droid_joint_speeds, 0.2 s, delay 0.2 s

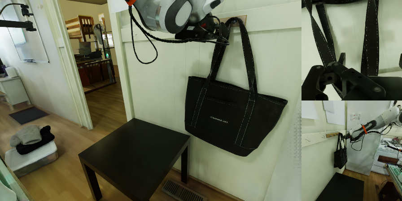R joints -23 31 8 -99 9 185 -5, 814 -242 163, 79 -18 -59, 32 94 14, 88. Camera 72 -421 192, 74 56 -39, 57 -81 -8

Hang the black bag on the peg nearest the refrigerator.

[0.01, 0.00, 0.00, 0.01, 0.02, -0.01, -0.02, 0.00]
